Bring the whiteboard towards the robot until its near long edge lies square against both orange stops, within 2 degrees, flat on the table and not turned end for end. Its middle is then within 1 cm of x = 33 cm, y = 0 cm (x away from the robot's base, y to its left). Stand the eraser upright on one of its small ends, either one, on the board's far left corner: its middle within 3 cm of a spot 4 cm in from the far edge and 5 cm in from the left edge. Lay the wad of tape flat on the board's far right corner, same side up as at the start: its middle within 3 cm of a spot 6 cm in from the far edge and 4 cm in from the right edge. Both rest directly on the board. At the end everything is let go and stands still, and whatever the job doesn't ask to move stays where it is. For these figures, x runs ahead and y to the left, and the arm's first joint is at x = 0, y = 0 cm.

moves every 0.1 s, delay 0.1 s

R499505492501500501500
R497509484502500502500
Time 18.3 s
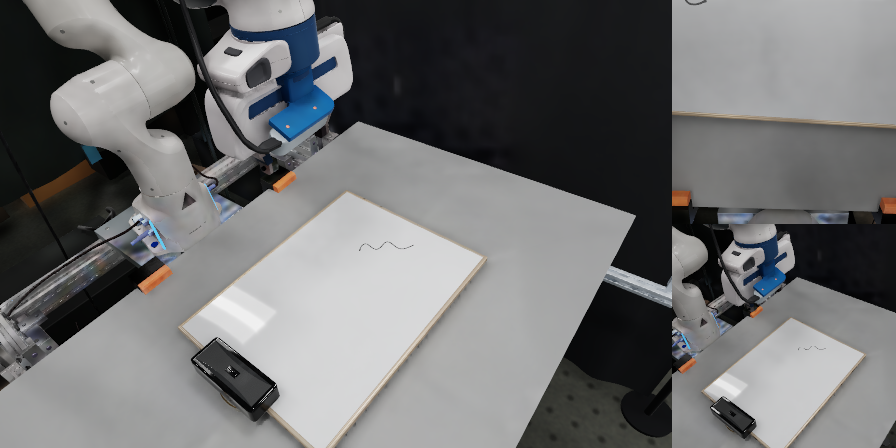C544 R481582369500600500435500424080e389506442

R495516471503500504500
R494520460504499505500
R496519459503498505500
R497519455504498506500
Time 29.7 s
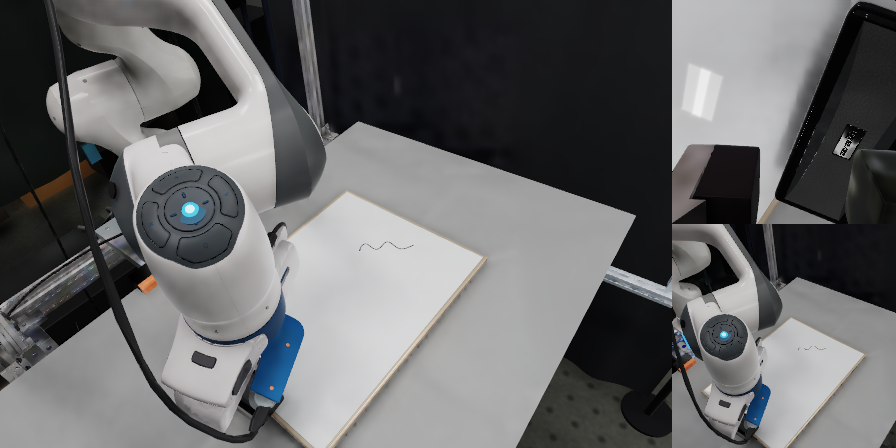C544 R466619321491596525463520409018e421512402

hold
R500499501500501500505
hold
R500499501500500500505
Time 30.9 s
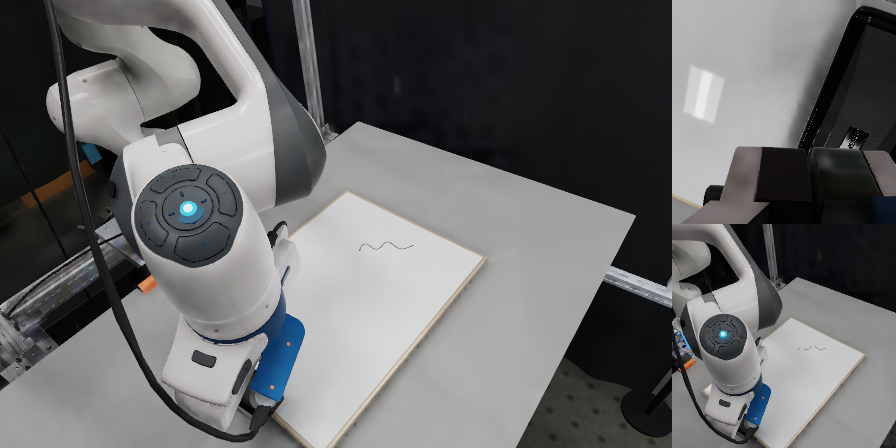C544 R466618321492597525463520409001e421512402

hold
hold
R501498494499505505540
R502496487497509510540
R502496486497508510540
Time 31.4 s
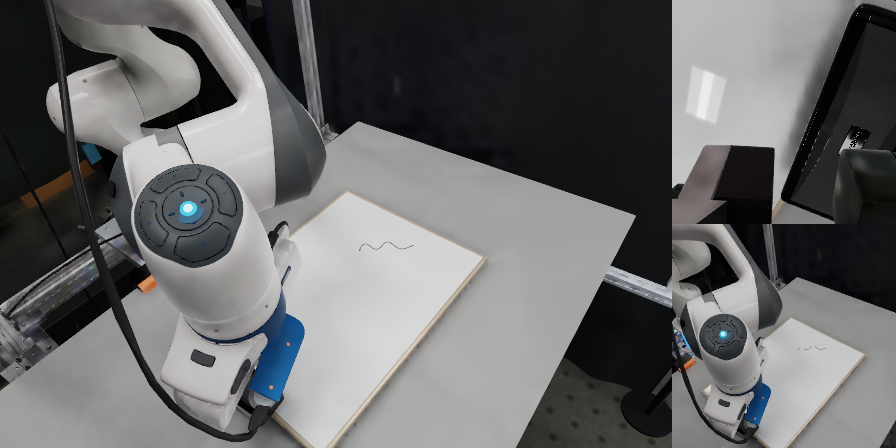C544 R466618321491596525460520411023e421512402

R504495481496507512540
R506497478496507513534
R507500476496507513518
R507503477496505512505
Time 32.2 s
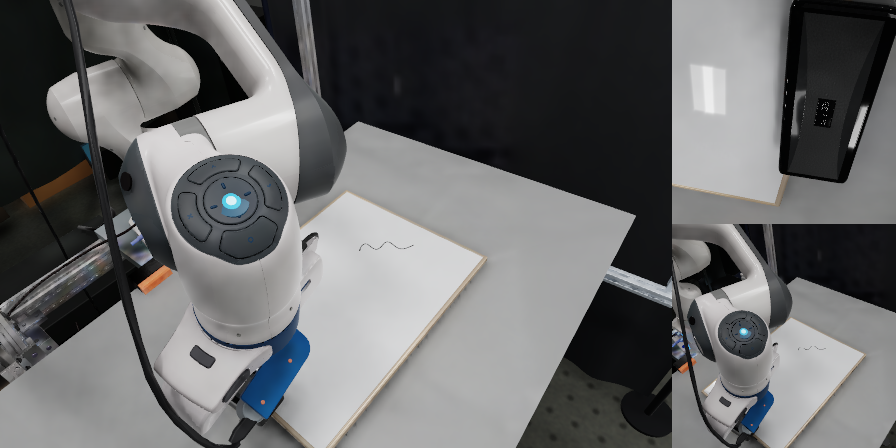C544 R467614316481595523443508418079e424514399

R504503479497504510500
R504504482497502509500
R503505485497500507500
R503505487498499506500
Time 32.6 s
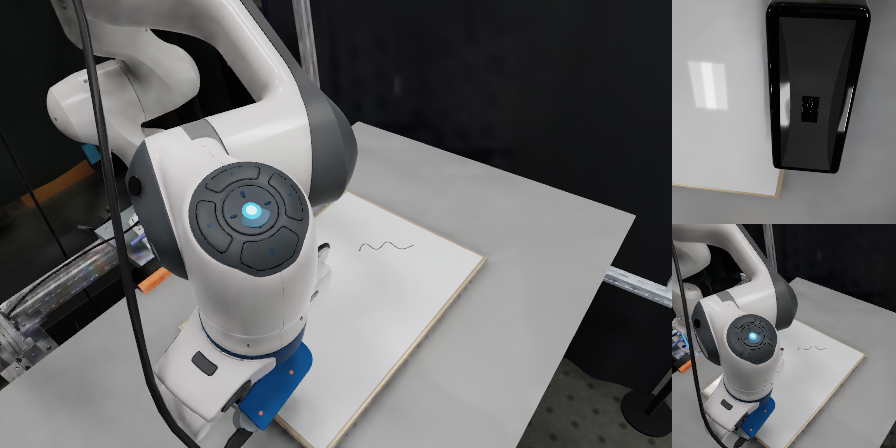C544 R468613313477595523439504421079e426515398

R502505489498498505500
R502505489498498505500
R502505489498498505500
R503505491499499504500
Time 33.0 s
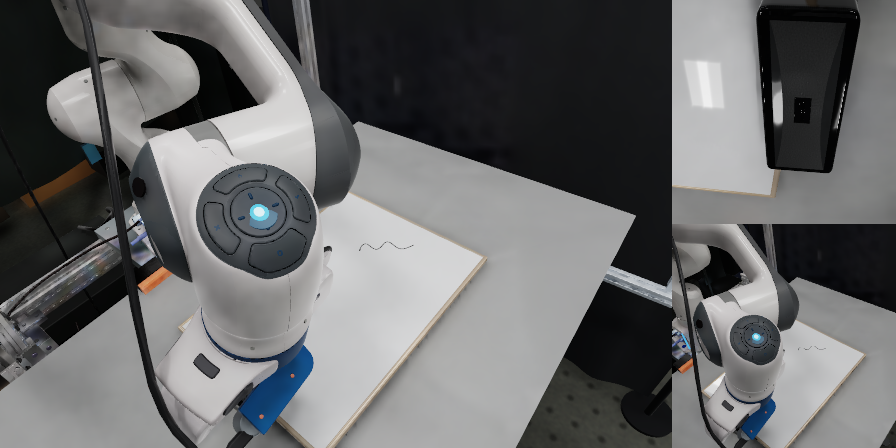C544 R468614312475594522439503421079e427516397

R503505493
R501503496
R500501498
R499498500
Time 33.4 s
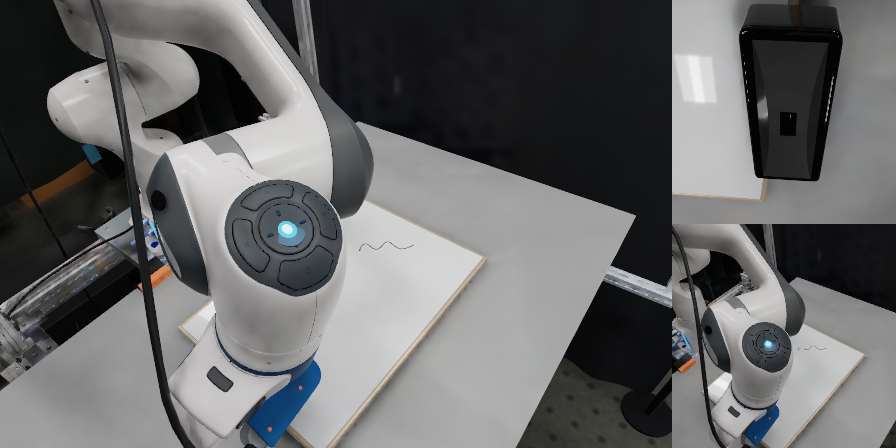C544 R469615310472594521440500420079e429518395

R499497501
R499497502
R499498503
R499498503
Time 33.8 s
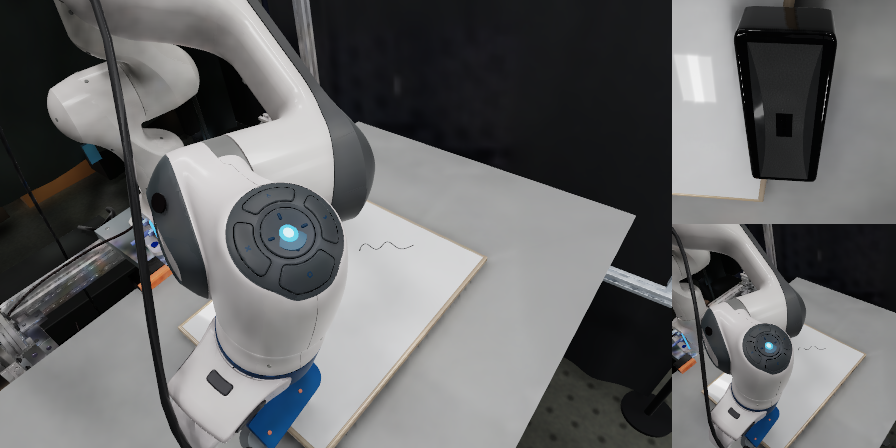C544 R469615310472594521440500420079e429518395

R499498503
R499498503
R499498503
R499499503
R499499503
R499500503
R499501503
R499502502
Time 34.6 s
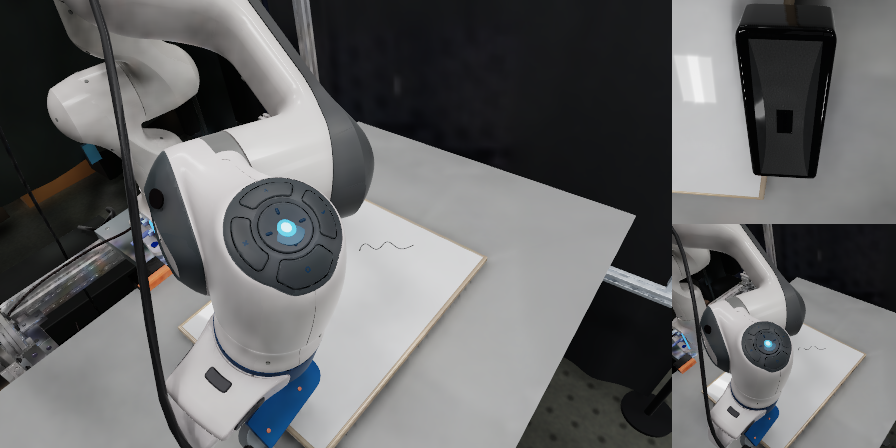C544 R469614310472594521440500420079e429518395

R499502502
hold
hold
hold
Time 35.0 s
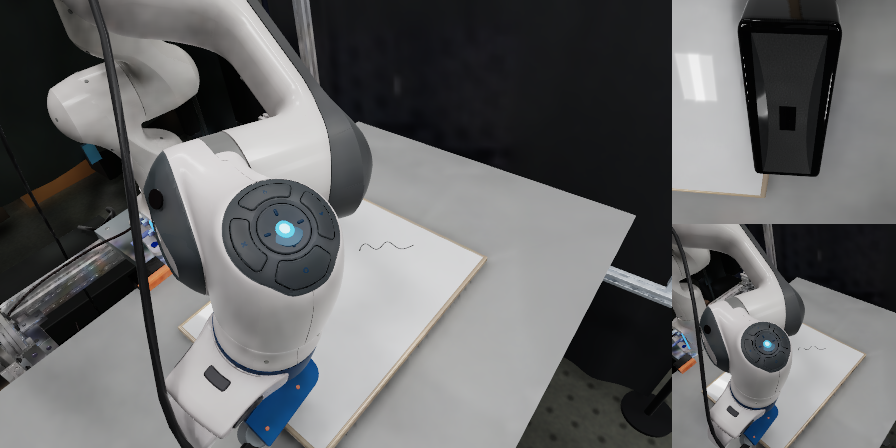C544 R468615311472594522439500420079e429517395

hold
hold
R498509502500499501500
R494518505501498502500
R489530509503497504500
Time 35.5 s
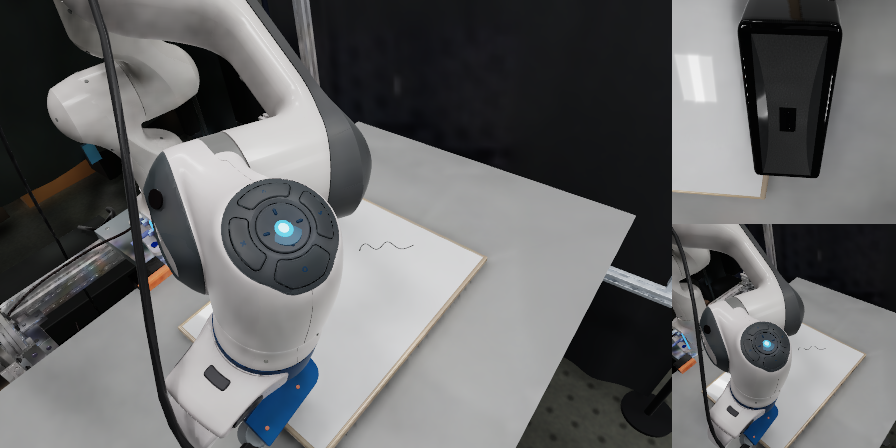C544 R468615311472594521440500420079e429517395

R485539511504496506500
R486539509503496506500
R488539506503496505500
R490536504502497503500
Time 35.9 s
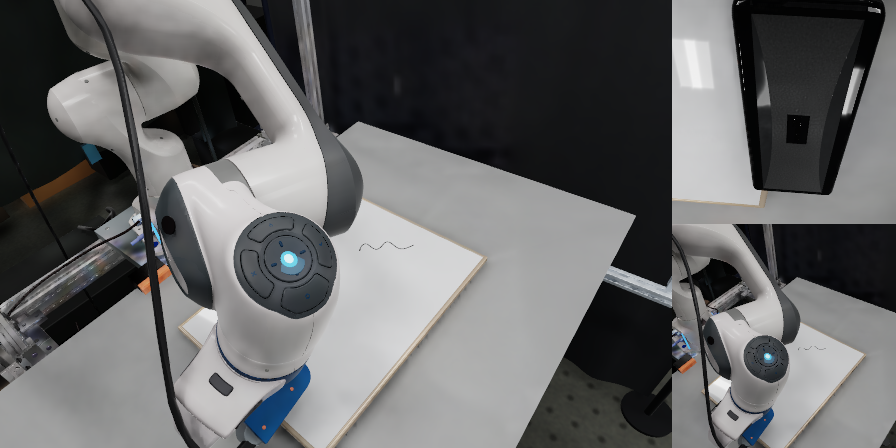C544 R464624315468592524441500419079e429518395

R491531502502497502500
R494522499501497502500
R494518498
R494516497
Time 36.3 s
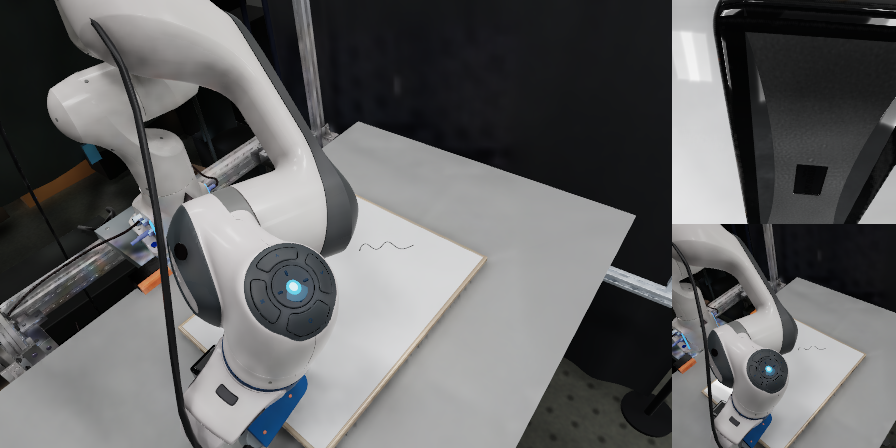C544 R462632318466591525442500418079e431519393

R494516497
R495514496
R495514496
R495514495
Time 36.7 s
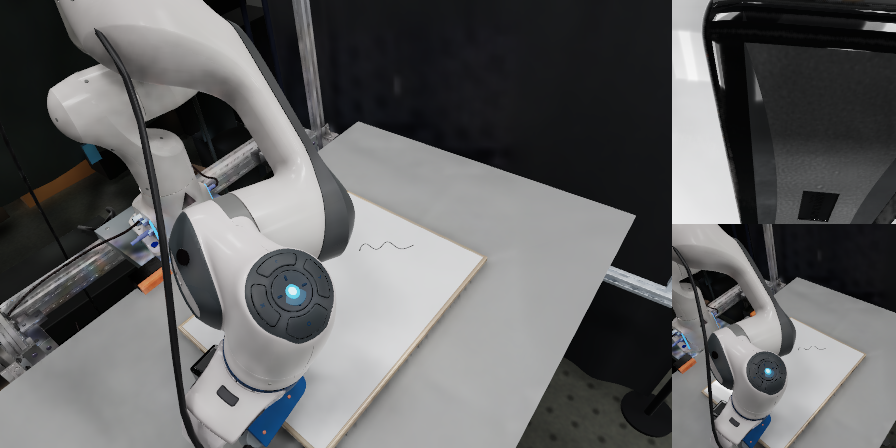C544 R461635319466591524443500418079e431519393

R495513495
R495513494
R494512494
R495511494
